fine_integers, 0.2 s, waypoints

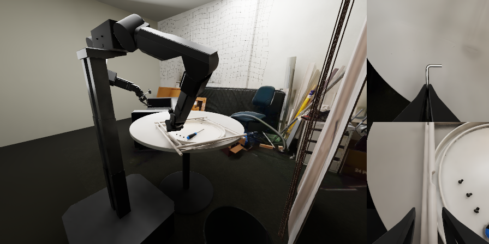R 182 -236 80, 23 68 -69, 93 -37 -5, 37. L 387 308 147, 40 -29 -87, -58 -81 0, 3. Camera -384 -854 409, 71 63 -31, 67 -75 0
18240,-23620,7999,-20965,-13922,-8551,3671,38665,30818,14674,27570,-8795,7265,327

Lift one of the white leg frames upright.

19525,-23211,8073,-20960,-13875,-8881,3790,38649,30804,14668,27556,-8790,7245,0
